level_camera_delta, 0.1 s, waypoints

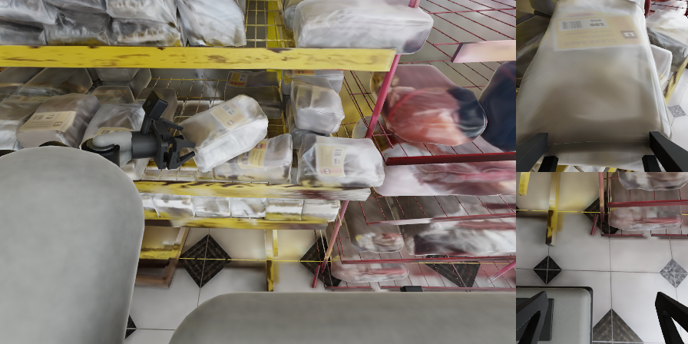R 343 721 172, 0 79 62, 100 0 0, 89. L -150 379 456, 79 33 51, 54 0 -84, 61. Base. Camera 505, 0 73 69, 100 0 0

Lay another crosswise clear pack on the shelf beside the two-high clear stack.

R500500500501500500500 L444502485501451499460 B500500500
